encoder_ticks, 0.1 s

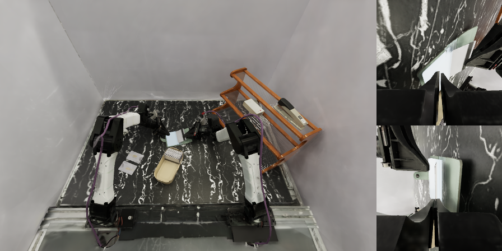R joints 17 134 71 33 -51 56, 429 -18 30, 30 90 -32, 7 -36 -93, 1. L joints -10 136 95 -25 46 -32, 452 90 23, 17 -76 -63, 14 -61 78, 0. Camera -110 -20 812, 62 -2 -79, -1 -100 1
2241,3571,2852,2426,1472,2680,1,1937,3600,3129,1762,2576,1686,0

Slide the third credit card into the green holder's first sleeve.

2241,3570,2851,2435,1471,2679,0,1938,3600,3129,1762,2576,1686,0
